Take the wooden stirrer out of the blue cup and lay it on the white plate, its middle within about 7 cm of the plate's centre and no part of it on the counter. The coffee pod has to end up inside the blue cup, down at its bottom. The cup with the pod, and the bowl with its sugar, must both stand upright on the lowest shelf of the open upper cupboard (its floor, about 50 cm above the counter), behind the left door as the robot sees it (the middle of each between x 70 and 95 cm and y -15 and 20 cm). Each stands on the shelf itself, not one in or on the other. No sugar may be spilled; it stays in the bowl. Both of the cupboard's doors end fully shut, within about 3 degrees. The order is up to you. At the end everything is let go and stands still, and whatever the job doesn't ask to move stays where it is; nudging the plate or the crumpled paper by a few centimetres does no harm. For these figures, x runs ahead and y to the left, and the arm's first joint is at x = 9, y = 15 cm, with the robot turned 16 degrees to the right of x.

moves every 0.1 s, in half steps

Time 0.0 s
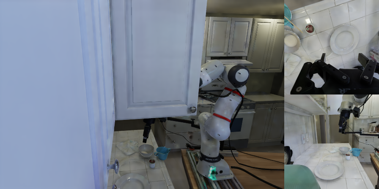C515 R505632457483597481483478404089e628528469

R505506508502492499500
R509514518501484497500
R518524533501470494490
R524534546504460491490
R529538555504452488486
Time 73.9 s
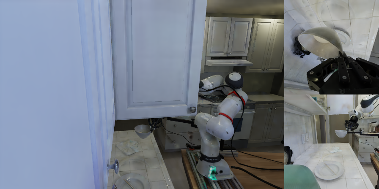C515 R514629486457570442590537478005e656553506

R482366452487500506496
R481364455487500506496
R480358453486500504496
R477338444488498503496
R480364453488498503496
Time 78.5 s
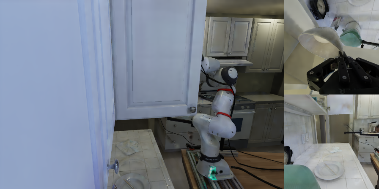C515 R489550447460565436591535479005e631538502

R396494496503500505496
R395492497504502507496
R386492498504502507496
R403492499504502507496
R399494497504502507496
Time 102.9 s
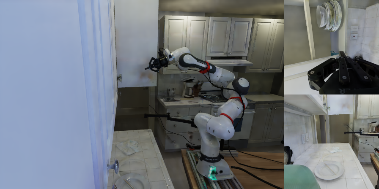C515 R507529544408538492538593501000e663562508

R565540533506504506500
R566540534504502507500
R571546543504502507500
R561540530506502506500
R565540528506502506500
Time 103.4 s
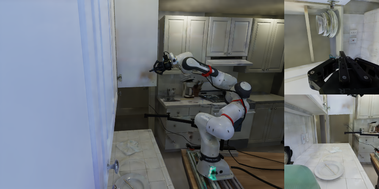C515 R516534555406533494533594499000e668569509

R567542529506502506500
R573546537506502506500
R562540525505502504500
R564540524
R564542524506500501500
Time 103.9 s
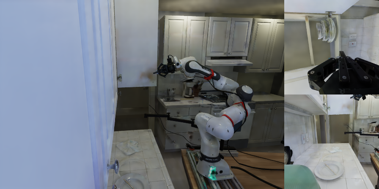C515 R525539566404529496529596499000e673577509

R566544527506500501500
R560538521
R554534516506500501500
R549528510e525532480
R542524507e522524479
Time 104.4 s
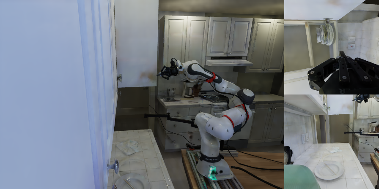C515 R532544574403526498526597499000e676583508

R537522503503500498500
R533516496
R530514491
R525510484
R525510484e516504476
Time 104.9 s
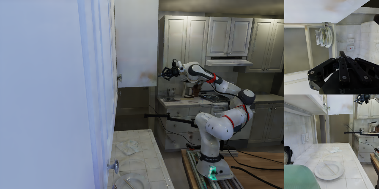C515 R535546577403525499526597499000e677584507

R527510486503496498500e515502474
R529512489
R526514489
R519512486
R516510481
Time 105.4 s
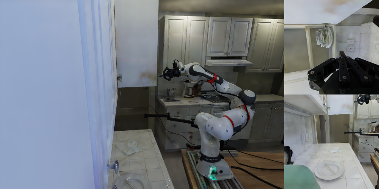C515 R537547579403524499524597499000e677584506

R512508478
R514506477
R514506477
R512504478
R510500482
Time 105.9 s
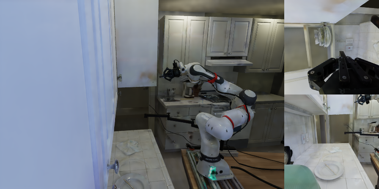C515 R538548578404526498526596500000e678584505

R505498485
R500500488
R497502492
R497502495
hold
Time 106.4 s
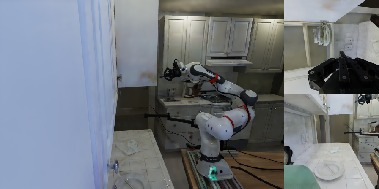C515 R539548576404527498527596501000e678584504

hold
hold
hold
hold
hold
hold
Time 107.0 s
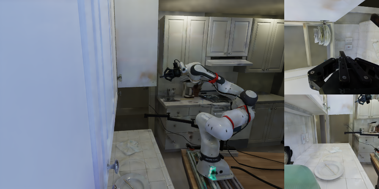C515 R539548576404527498527596501000e678585504

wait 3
R508498528
R516498552
R526500580
R531500596
R531500603
R520500582
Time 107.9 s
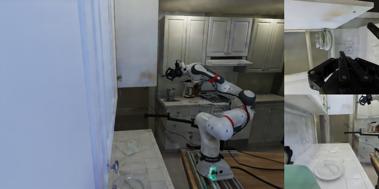C515 R545548589403525500525597499000e677586507

R517498581502494499500
R518500585501494497500e464480541
R523500594502494496500e459476544
R519502580502494496500
R512500584503496493500
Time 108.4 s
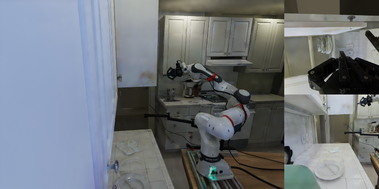C515 R549548602402522499522598499000e673586513

R504498589502496492500
R501498600502496492500
R497498579502496492500
R488498583502496492500
R481498587504496491500
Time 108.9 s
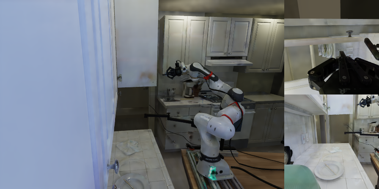C515 R550548616402521499521598499000e666586521

R479500591504498491500
R470498599504498491500
R463498600503498489500e391472570
R462498594503498489500e386472566
R443498575503498489500
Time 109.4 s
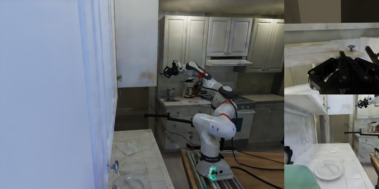C515 R544548631402520498520598498000e653584531

R424502556504498488500
R429504537504500488500
R422506515505500485500
R420504505506502487500
R428504502506504487500
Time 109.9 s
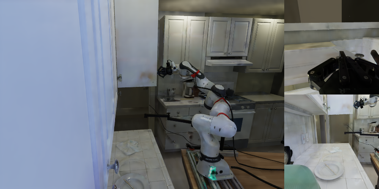C515 R530547633402521495521598499000e643583537

R436506481504506488500
R446510458503506489500e514492492
R471512434502506487500e546496476
R495514416503504489500
R513510403502504492500
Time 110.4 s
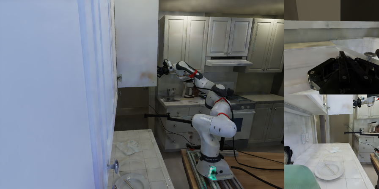C515 R522547625403523497523597500000e645582535

R520512391500502493500
R518512385
R511512411
R506512414
R502510412501500497500
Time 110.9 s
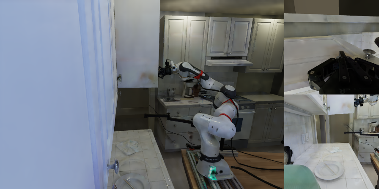C515 R525547609403525497525597500000e658582527

R499510404
R501508422
R497508419
R494508414502500499500
R490508405
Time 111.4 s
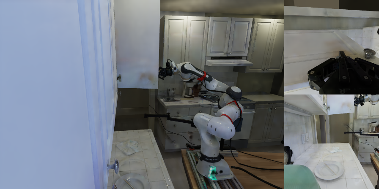C515 R525547594403525496525597500000e664583522

R492508423
R489508417
R485506415501500497500
R481504408
R484504425
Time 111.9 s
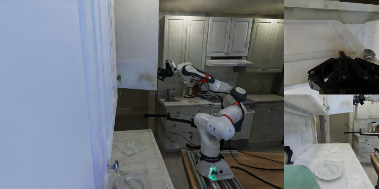C515 R522547579403525494525597500000e669583517

R480504423
R476506423502500499500
R471506415
R477506432e510484478
R471504431e506478480
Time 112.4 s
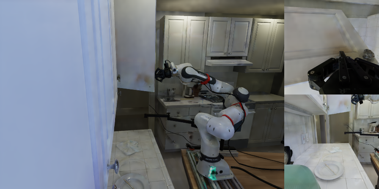C515 R517547565403524493524597501000e671582514

R467504431
R458504425501502494500
R463504441501502494500
R456506440503502493500
R449504440503504493500
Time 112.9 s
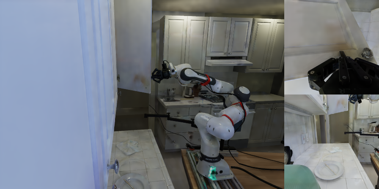C515 R511547552403523491523597501000e671579513

R441504435501504494500
R451504448501504494500
R441502447501502494500
R434500447
R424496441
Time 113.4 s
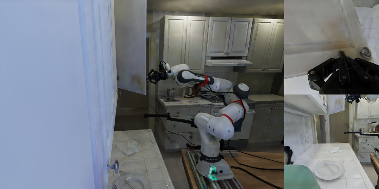C515 R502548542403524491524597501000e668572512

R435496453
R430496452
R424496453
R416494448502502496500
R430494459
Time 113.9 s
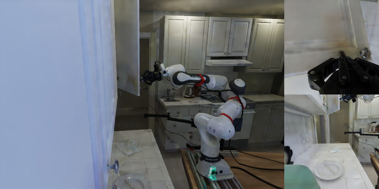C515 R491549532403524490524597501000e660564513

R423494459
R416492463503500498500
R406488462
R419488472
R410488476
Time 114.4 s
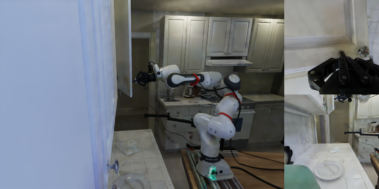C515 R480549524404525489525597502000e651556514

R406486481
R404486482
R413486486
R421486490
R429484495
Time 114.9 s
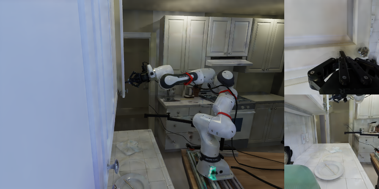C515 R468550519404525489525597502000e639549515

R438482499
R443482500
R451482500
R455482500500504500500
R463482502
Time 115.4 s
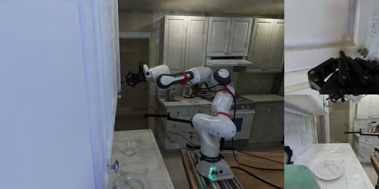C515 R462550518404526490526597502000e633546514

R465482501
R465482501
R462484500
R464484499
R469484500
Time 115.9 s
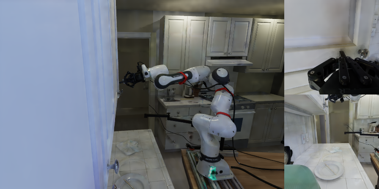C515 R459550518404526490526597502000e630545514

R474482500
R478482502
R479482501
R479482501
R481484500
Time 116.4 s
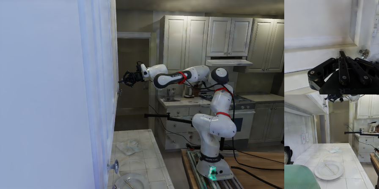C515 R457549518404526491526597502000e629544513

R486490500
R493496500
R497498502
R497498502
R497498502
R497498502
R497498502
R497498502
R497498502
R497498502
R497498502
R497498502
R517498504
R536498506
R565500509502502499525
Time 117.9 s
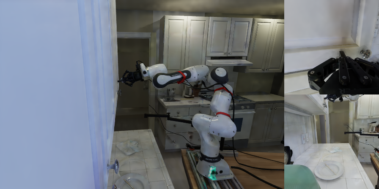C515 R457547519404525492525597502002e629544513

R593500510502502499525
R598506503502500499522
R607512495501496497540
R606514488501494497539
R602514486501494497531
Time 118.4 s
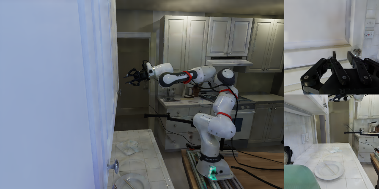C515 R469546523403525494525597500042e640546511

R587512484503492498522
R578512482503492498536
R570512480505494497527
R564512482506494499519
R559512482508494497510
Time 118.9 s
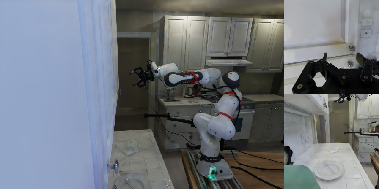C515 R477546523403524493525597498081e648551511

R555512482508494497500
R551512483508494497500
R551510483508494497507
R551510483508496497507
R549510484510496496505
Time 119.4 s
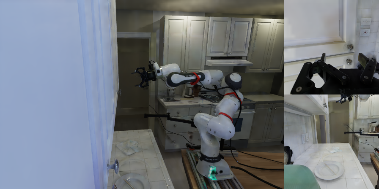C515 R481546523403524493524597497089e651553510

R543512483510496496500
R539512483510496496500
R533512482510496496500
R532512483510496496500
R530512484510496496500
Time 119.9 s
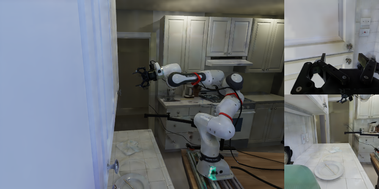C515 R482546523403525493525597498089e653554510

R530512484510496496500
R528508488508496497500
R521506492
R513502494
R502500496
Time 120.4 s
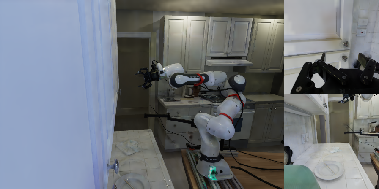C515 R486548521404526492526597502089e657556509

hold
R493500500
R494500501
R494498501
R494498501
R494498501
R494498501
R494498501
R494498501
R495498503
R495496503
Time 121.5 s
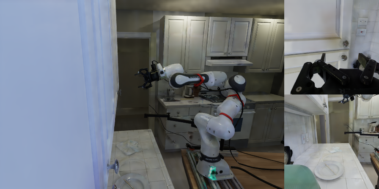C515 R486548521404526492526596503089e657556509

R496496505
R498496504
R498498504
hold
hold
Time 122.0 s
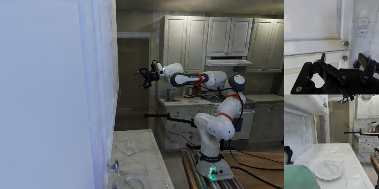C515 R486548521404526492526596503089e657556509

hold
hold
hold
hold
hold
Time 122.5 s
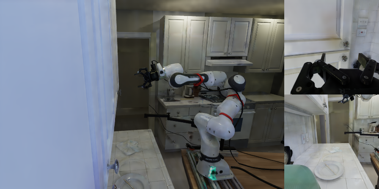C515 R486548521404526492526596503089e656556509

hold
hold
hold
hold
hold
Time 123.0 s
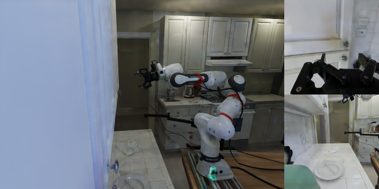C515 R486548521404526492526596503089e656556509

done
